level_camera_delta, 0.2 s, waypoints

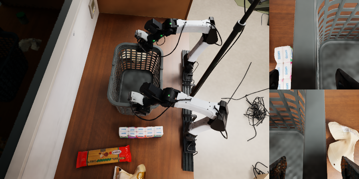R 50 976 828, -64 77 6, 8 0 100, 63. L 16 978 413, -64 77 6, 10 0 100, 64. Camera 1235, 2 88 47, 100 -2 0

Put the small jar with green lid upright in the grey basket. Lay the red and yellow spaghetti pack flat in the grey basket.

R504485500500500501501 L503487500500500499501
